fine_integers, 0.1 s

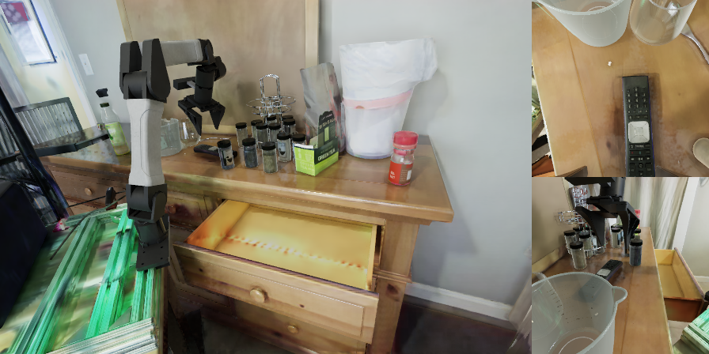R 213 313 113, -24 33 -91, 84 54 -3, 73. Camera 138 -588 360, 25 85 -46, 94 -33 -9
21330,31284,11301,-13290,-24057,-2521,7342

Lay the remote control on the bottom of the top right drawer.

21443,31444,11518,-13246,-24086,-2805,7364
